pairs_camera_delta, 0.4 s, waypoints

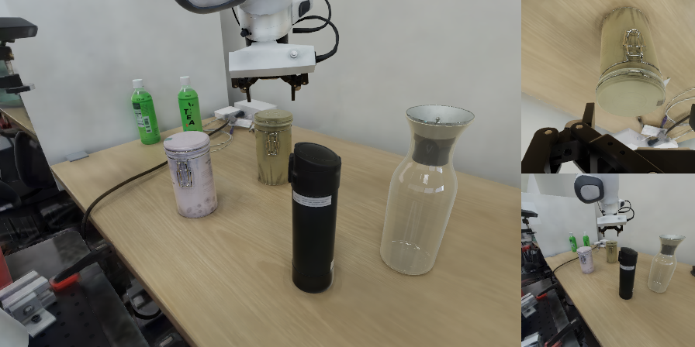R 23 -159 675, 8 53 84, -100 2 8, 88. Camera 392, -6 -88 -46

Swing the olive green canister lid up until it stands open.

position x=+1 y=+1 z=+0 rotation rx=+0.0 ry=+0.1 rz=+0.0
